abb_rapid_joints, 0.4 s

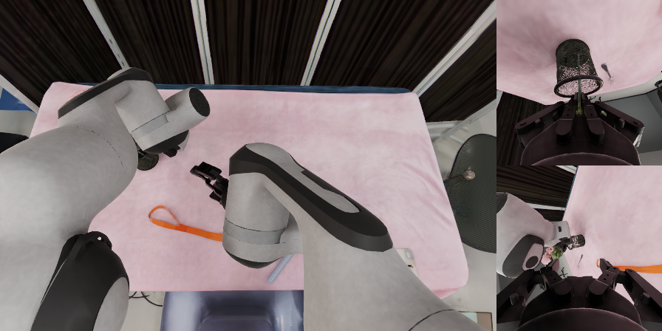R joints -2 9 38 -133 120 159 -89, 488 114 212, 40 72 -57, -38 -44 -82, 84. L joints -9 37 6 -102 53 118 16, 628 374 110, -3 75 -66, -98 9 15, 6. Camera 290 2 829, 38 1 -93, 7 -100 1
T_ROB_R: MoveAbsJ [-2.2,8.8,37.7,-132.7,119.6,159.4,-89.3], vmax, fine, tool0;
T_ROB_R: g_MoveTo 84.4;
T_ROB_L: MoveAbsJ [-8.6,36.5,6.3,-102.2,53.4,118.3,15.7], vmax, fine, tool0;
T_ROB_L: g_MoveTo 6.4;

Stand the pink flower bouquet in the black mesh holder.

T_ROB_R: g_MoveTo 84.7;
T_ROB_L: MoveAbsJ [-8.4,38.4,6.2,-100.5,52.4,118.4,14.1], vmax, fine, tool0;
T_ROB_L: g_MoveTo 0.0;
